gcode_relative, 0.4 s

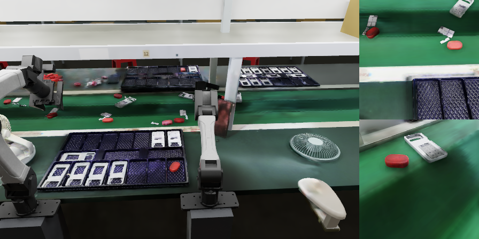R 670 -443 22, 66 -61 -43, -68 -73 0, 62. L 338 302 217, 74 -3 -67, -3 -100 1, 73. Camera -635 -169 677, 88 -5 -48, -6 -100 0

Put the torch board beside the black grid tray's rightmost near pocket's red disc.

T1 G91 G1 X0.0 Y-0.1 Z0.2 A0.0 B0.2 C-0.2 S63.4
